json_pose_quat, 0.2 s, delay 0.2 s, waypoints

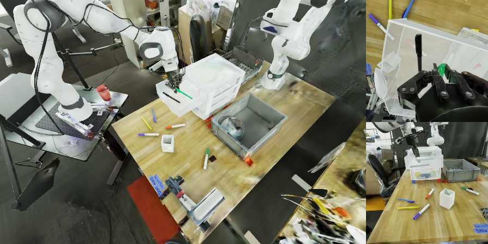R 630 205 249, 18 -9 -98, 39 92 -1, 17. Camera 861 -492 924, -16 57 -81, 97 26 0
{"arm": {"position": [0.630, 0.205, 0.249], "rotation": [0.099, 0.199, 0.975, -0.025], "gripper": 0.017}}

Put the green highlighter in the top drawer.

{"arm": {"position": [0.631, 0.206, 0.237], "rotation": [0.102, 0.200, 0.974, -0.021], "gripper": 0.000}}
